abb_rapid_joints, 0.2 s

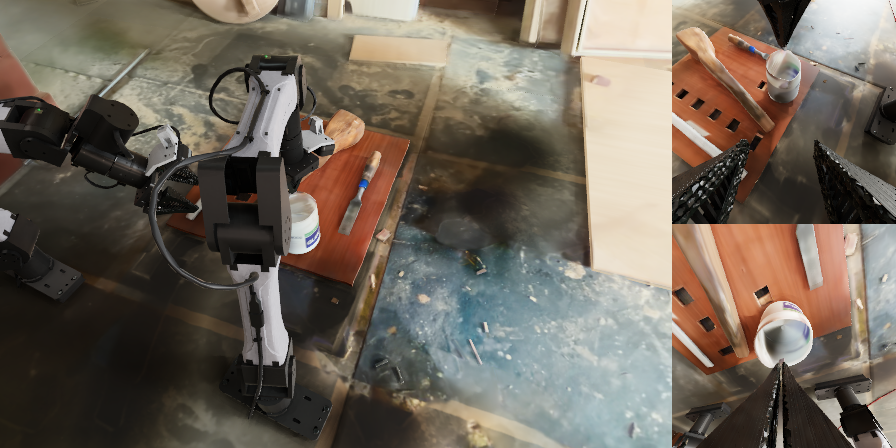R joints 21 109 107 -89 0 39, 324 -168 189, -2 0 -100, -31 -95 1, 4. L joints -55 76 60 -28 0 0, 216 -15 207, 40 -59 -70, -82 -57 0, 70. Camera -117 -481 776, 54 27 -80, 43 -90 -1
T_ROB_R: MoveAbsJ [21.5,109.2,107.2,-88.7,0.0,39.3], vmax, fine, tool0;
T_ROB_R: g_MoveTo 4.4;
T_ROB_L: MoveAbsJ [-55.4,75.9,60.0,-28.5,-0.4,-0.4], vmax, fine, tool0;
T_ROB_L: g_MoveTo 69.6;

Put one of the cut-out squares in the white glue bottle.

T_ROB_R: MoveAbsJ [21.3,108.2,99.3,-81.5,-0.1,39.1], vmax, fine, tool0;
T_ROB_R: g_MoveTo 0.0;
T_ROB_L: g_MoveTo 69.8;
